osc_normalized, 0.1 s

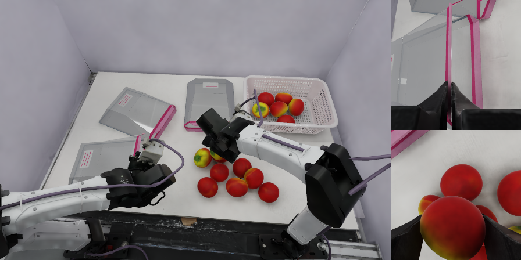R 297 -92 112, 55 -12 -82, -50 -83 -22, 68. L 218 187 145, 87 24 -44, -1 -87 -49, 3. Camera -129 -27 838, 57 3 -82, 1 -100 -3

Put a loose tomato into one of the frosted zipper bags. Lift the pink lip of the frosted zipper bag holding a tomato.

[0.000, 0.000, 0.000, 0.000, 0.000, 0.000, 0.23, 0.000, 0.030, 0.057, -0.113, 0.000, 0.003, 1.00]
